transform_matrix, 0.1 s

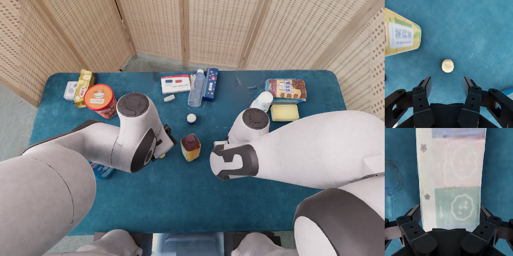R 376 -173 26, 1 0 -100, -100 -4 -1, 85. L 360 121 118, 0 0 -100, -66 75 0, 51. Camera 147 -11 849, 37 0 -93, 2 -100 1
right matrix: 0.043 -0.999 0.009 0.376 -0.999 -0.043 0.004 -0.173 -0.004 -0.010 -1.000 0.026; gripper: 0.085
left matrix: -0.752 -0.659 0.004 0.360 -0.659 0.752 0.000 0.121 -0.003 -0.002 -1.000 0.118; gripper: 0.051

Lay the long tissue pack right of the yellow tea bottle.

right matrix: 0.044 -0.999 0.005 0.373 -0.999 -0.044 0.004 -0.174 -0.004 -0.005 -1.000 0.030
left matrix: -0.752 -0.660 0.004 0.360 -0.660 0.752 0.000 0.121 -0.003 -0.002 -1.000 0.118
